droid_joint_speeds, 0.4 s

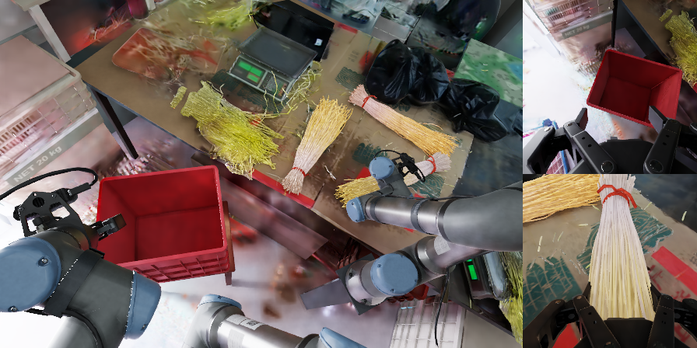R joints -94 -94 -149 -26 48 86, 293 -645 44, -2 -67 -74, -100 3 0, 74. L joints -44 -53 -108 -87 72 36, 363 381 430, 47 3 -88, 10 -100 2, 88. Camera 80 176 1060, 39 -27 -88, -41 -91 9

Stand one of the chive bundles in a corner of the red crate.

[0.10, 0.74, 0.27, -1.07, 0.08, 0.08, 0.62, -0.02, -0.02, 0.37, -0.31, 0.26, -0.55, 0.00]
